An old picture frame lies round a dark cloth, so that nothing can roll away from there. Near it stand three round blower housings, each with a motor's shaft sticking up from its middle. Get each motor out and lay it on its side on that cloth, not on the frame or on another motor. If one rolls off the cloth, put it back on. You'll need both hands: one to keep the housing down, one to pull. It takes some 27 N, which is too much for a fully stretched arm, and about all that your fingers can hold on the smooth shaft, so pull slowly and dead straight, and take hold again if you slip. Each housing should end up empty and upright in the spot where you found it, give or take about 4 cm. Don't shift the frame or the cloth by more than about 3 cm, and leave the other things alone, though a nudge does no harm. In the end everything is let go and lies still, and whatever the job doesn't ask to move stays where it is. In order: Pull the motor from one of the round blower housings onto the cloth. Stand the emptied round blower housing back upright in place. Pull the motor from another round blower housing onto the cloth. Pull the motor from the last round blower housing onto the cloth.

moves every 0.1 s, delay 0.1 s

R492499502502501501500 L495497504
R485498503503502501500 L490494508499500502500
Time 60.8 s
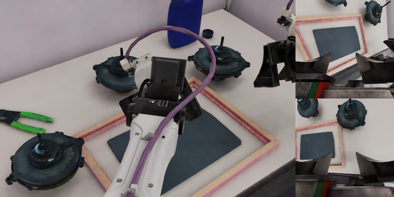C542 R576639422451561563585517550089 L511637384502563577588463528089

R463496509509504503500 L476485520498501504488
R443491515514507505500 L463474531497503507488
R425484521519510510500 L451464542497505509479
R415475526522512514500 L447464545496508511487
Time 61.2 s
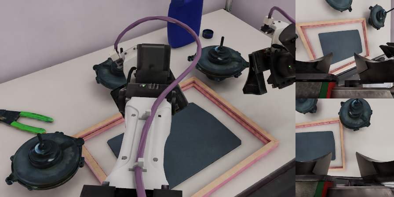C542 R565645422456562566585505552089 L500632392496567574588468534074

R409468529524513519500 L446470545493510512476
R407462530524513521500 L445475543491511512484
R408465529524513520500 L444481543489512512477
R411469527524512517500 L443484541488511512487
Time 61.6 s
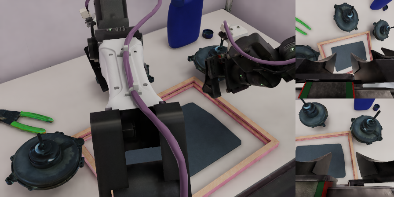C542 R539645429458545579589501546089 L481624409491571570592479533047

R414473525523511515500 L444489540486511512485
R416475523523511513500 L445493538485510511493
R417478522522510512500 L453498530485509509494
R419480521521510511500 L460503521486508507500
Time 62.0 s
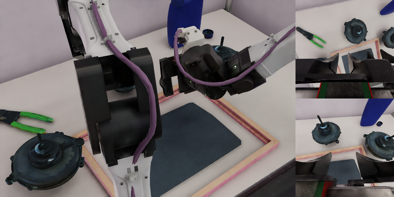C542 R512646436461526588591498541089 L461620427486576563595493529032

R429483518518509509500 L476505506488506505500
R438484515516509507500 L486503497491505503500
R457483511512507506500 L495501491493503502500
R471482507509506505500 L497497492496502502500
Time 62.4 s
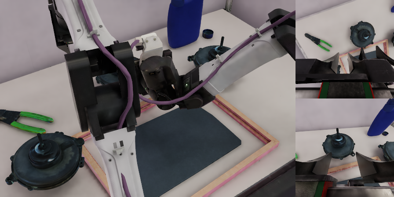C542 R489648441465511593593496536089 L456622430487581557597498525031

R488483503506504504500 L497497495498501502500
R495483501504504504500 L497499496
R498486500502503504500 L497498498
R498488499502502504500 L497498498
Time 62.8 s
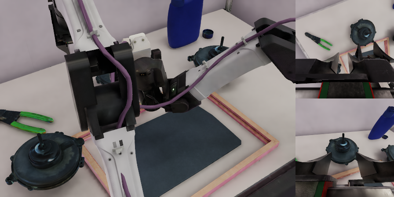C542 R487646442467507594594494533089 L456622429487582556597499525031

R497489499501502504500 L497498498
R497490499501502504500 L497498499
R497492499501501504500 L497499500
R498496498 L498498500
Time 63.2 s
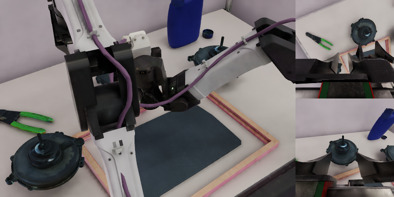C542 R486643443468505595595497532089 L455621428486582555597500524031

hold
hold
R500502500
hold
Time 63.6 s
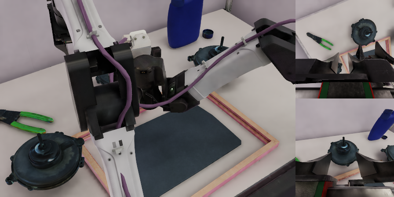C542 R486643442468504595595498532089 L455621428486582556597500524031

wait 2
R499504506
R497508511
R492514522500501499500
R487519530
R488520537
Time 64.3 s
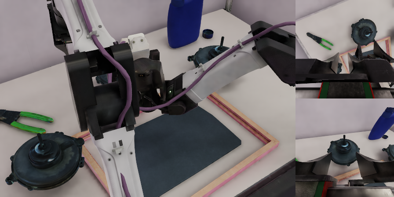C542 R484647444469504595595497531089 L455621428486582556597500524031

R491520538
R493515530
R492510521
R494508513
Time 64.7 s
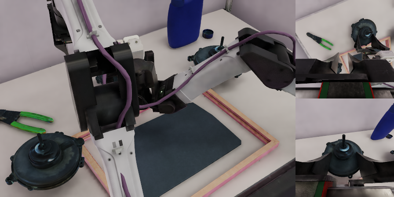C542 R482653453471504596596498529089 L455621428486582556597500524031

R496508510
R498508509
R499508509
R500508509499499497500
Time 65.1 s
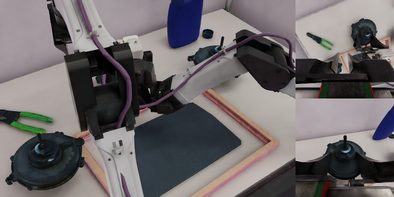C542 R481653453470503595595500530089 L455621428486582556597500524031

R501509508499499497500
R501511508499499496469
R502513507499500495469
R502514506499500495478
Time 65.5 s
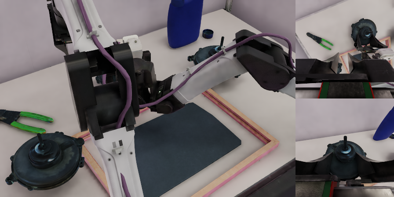C542 R481653454470503595596499530072 L455621428486582556597500524031

R501515504498499495486
R495502498499498500486
R489488493500498504486
R479474478500497510490
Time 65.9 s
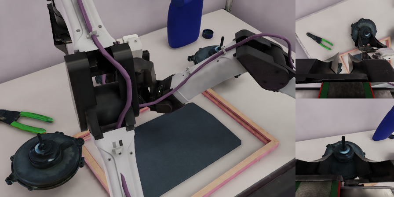C542 R481653454471503596596499529072 L455621428486582556597500524031

R469460464500496515490
R465461452500496515490
R461462441499495515490
R463463438499496514490
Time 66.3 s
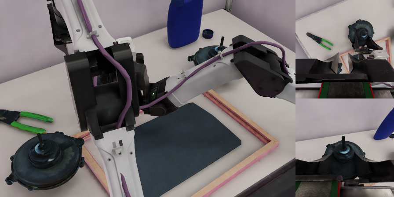C542 R475653447471503596596499529072 L455621428486582556597500524031

R467464443499497514490
R476464458499499513490 L504503502499500500500
R485464473499501513490 L507505503
R493464488499503512490 L517510507497500499500
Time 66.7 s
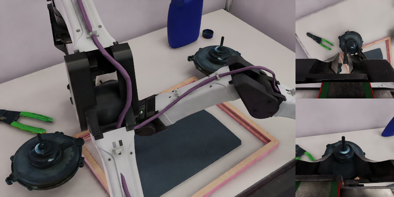C542 R465653431465503594594500535072 L455621429486582555597500524031

R497464496499503512490 L524514510496499498500
R500476499499503508490 L532517512495500498500
R502489501499503504490 L534517512495500498500
R506505503499503498490 L526511508496499499500
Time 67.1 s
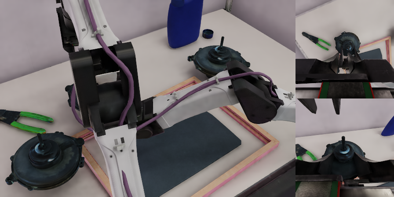C542 R465653431466503594594500534072 L462627432488585551597500523031

R509520505499503492490 L517504505498498499500
R508520504500503492490 L509500502
R507519503500503492490 L506498500
R507519502500502492490 L505498500
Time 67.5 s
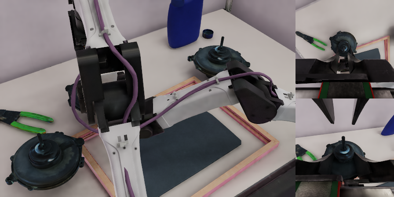C542 R465653431467503594594500533072 L465629433488586550597500524031

R507519502500502492490 L506498500
R507519502500502492490 L506498500
R507519501500502493490 L506498500
R507518501500502493490 L505498500
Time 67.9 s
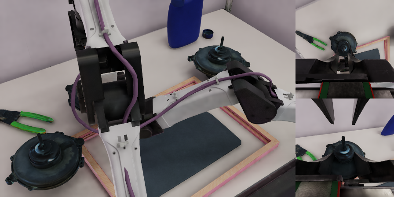C542 R465653431467503594594500533072 L465629433487586549597500525031

R507518501500502493490 L504498500
R507518501500502492490 L502498500
R506517501500502493490
R506517501500502493490
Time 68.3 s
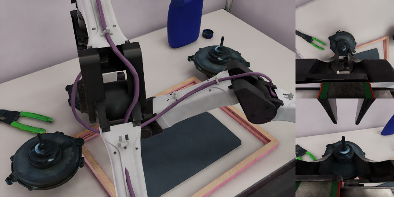C542 R465653431467503594594501533072 L466629433488586549597500525031

R506517501500502493490
R504518502500502492490 L499505500499500500500
R501519503500502492490 L498510501498500500500
R509552502500501480490 L497522501495499499500
R516584502499499469490 L496533502493499498500
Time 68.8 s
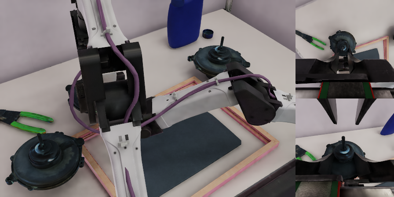C542 R465653431470503595595500530072 L466629433487586549597500525031

R527614501499497458490 L496539501493499498500
R538644501498496447490 L496538500493499498500
R547659501498495441490 L496533499495500499500
R555674500498495435490 L496528503
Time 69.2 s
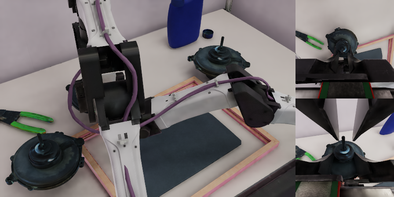C542 R465653431470503595595500530072 L466639432489590542597500525031

R555668500498495436490 L496525503
R555668500498495436490 L495520503500500500500
R555667500498495437490 L495509504
R555667500498495437490 L495504505
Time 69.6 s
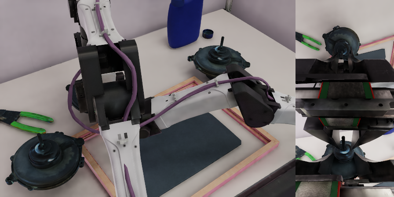C542 R465653431470503595595500530072 L466645432490591540597500525031

R555667500498495437490 L496504503
R555667500498495437490 L496505501
R555667500498495436490 L496505501
R555667500498495437490 L496505500
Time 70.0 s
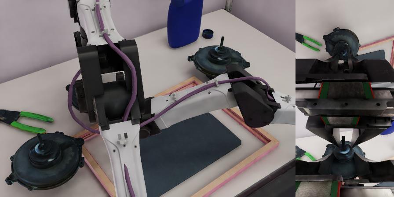C542 R465653431470503595595500530072 L466645433489591541597500525031

R555667500498495437490 L497504500
R555667500498495436490 L498502500
R555667500498495436490
R555667500498495436490 L499498500
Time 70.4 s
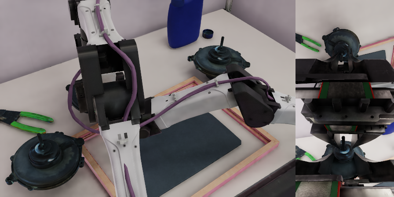C542 R465653431470503595595500530072 L466646433489591540597500525031

R555667500498495437490 L499498500
R555667500498495437490 L499498499
R555667500498495437490 L499498499
R555667500498495437490 L499498499
R555667500498495436490 L499498499
R555667500498495437490 L499498499
R555667500498495437490 L500498500
R555667500498495437490
R555667500498495437490 L500498500
R555667500498495437490 L500498500
R555667500498495437490
R555667500498495437490
R555667500498495437490
R555667500498495437490
R555667500498495437490
R555667500498495437490 L499498500500499500468
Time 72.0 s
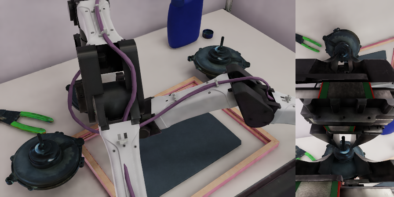C542 R465653431470503595595500530072 L466646433489591541597500525031

R555667500498495437490 L498499500499499500468
R555667500498495437490 L498499500500500500480
R555667500498495436490 L501499501500500499493
R555667500498495436490 L499473507508500501493
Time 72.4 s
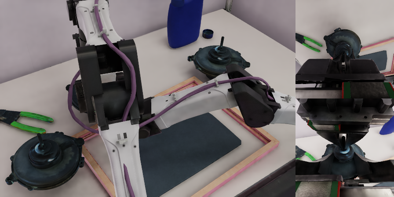C542 R465653431470503595595500530072 L465646433488591540597501525007

R555667500498495437490 L497448514516500504493
R555667500498495437490 L496422518524500506493
R555667500498495436490 L495396522531500508493
R555667500498495436490 L494377522537500509493
R555667500498495437490 L494358523542500511493
R555667500498495436490 L494350523545500512493
R555667500498495436490 L494342523547500512493
R555667500498495436490 L494343522547500512493
R555667500498495437490 L494343522547500512493
R555667500498495437490 L494344522547500512493
R555667501498495437490 L494344522547500512493
R555667500498495436490 L494344522547500512493
R555667500498495436490 L495344522547500512493
R555667500498495437490 L495345522546500512493
R555667500498495437490 L495345522546500512493
R555667500498495436490 L494355522544500511493
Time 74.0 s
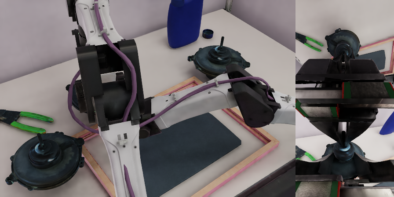C542 R465653431470503595595500530072 L465631434487585550597500525007

R554667499498495437490 L494399522535500509493
R555667499498495437490 L494451520521499506493
R555667499498495437490 L495499517506499502493
R555667499498495437490 L496524516
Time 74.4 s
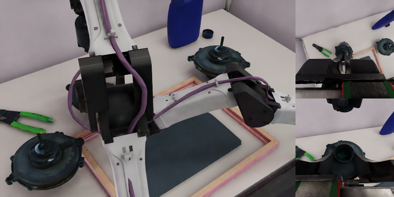C542 R465653431470503595595500530072 L464599436480562576597500525007

R555667499498495437490 L497526513497500499493
R555667499498495437490 L497519511
R555667499498495437490 L499506507
R555667499498495437490 L499490505504500501493
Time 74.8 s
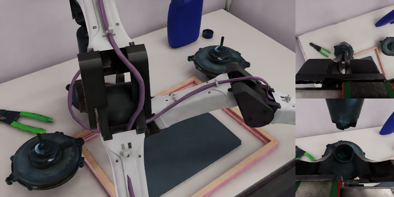C542 R465653431470503595595500530072 L464609439482568571597500525007

R555667499498495437490 L499484503505500501493
R555667499498495437490 L500485501504500501493
R555667499498495437490 L500487499503500501493
R555667499498495437490 L501489499
